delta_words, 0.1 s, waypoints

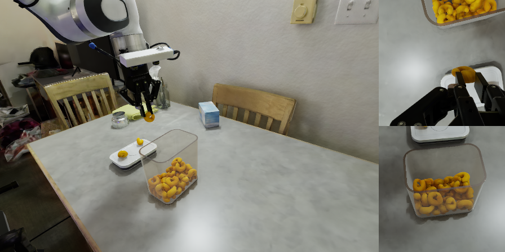R -149 247 582, 11 99 -10, -79 3 -61, 20. Camera 451, -3 46 89, 100 6 0

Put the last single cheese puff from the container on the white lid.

R left 18 down 29 away 42 tipnear 3 ccw 1 tipleft 2 close 1
